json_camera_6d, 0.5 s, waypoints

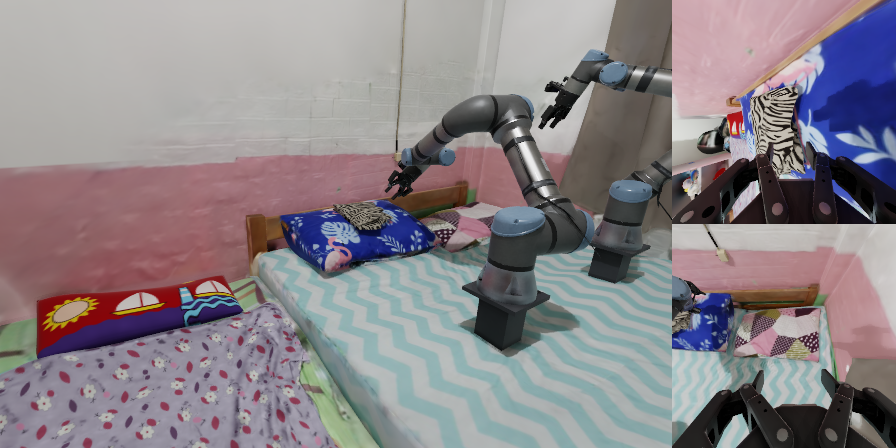R 928 -424 1509, -23 72 66, 86 -17 49, 87. L 255 -140 1601, -70 71 9, 64 58 50, 54. Camera 612, 0 -95 -31
{"right": {"position": [0.928, -0.424, 1.509], "rotation": [-0.459, -0.678, 0.574, 0.858, -0.169, 0.486], "gripper": 0.087}, "left": {"position": [0.255, -0.140, 1.601], "rotation": [-0.305, -0.412, 0.859, 0.643, 0.576, 0.505], "gripper": 0.054}}

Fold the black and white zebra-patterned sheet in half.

{"right": {"position": [0.928, -0.424, 1.509], "rotation": [-0.459, -0.678, 0.574, 0.858, -0.169, 0.486], "gripper": 0.087}, "left": {"position": [0.265, -0.174, 1.592], "rotation": [-0.305, -0.414, 0.858, 0.642, 0.576, 0.506], "gripper": 0.075}}
